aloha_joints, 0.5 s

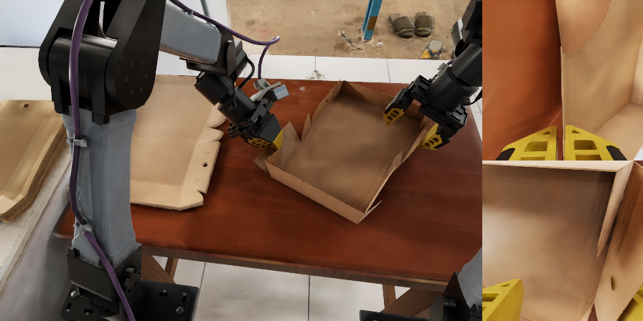R joints -7 116 85 -64 -20 20, 361 -218 47, -5 35 -94, -47 -83 -28, 59. L joints -13 123 79 -52 48 15, 323 27 28, -24 -71 -66, -33 -58 74, 1. Camera -84 -4 542, 57 15 -81, 15 -99 -8
[-0.232, 2.145, 1.380, -0.913, 0.842, 0.269, 0.01, -0.122, 2.031, 1.490, -1.120, -0.343, 0.349, 0.64]

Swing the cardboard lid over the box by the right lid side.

[-0.232, 2.146, 1.384, -0.917, 0.826, 0.270, 0.00, -0.093, 2.214, 1.714, -1.363, -0.169, 0.408, 0.65]
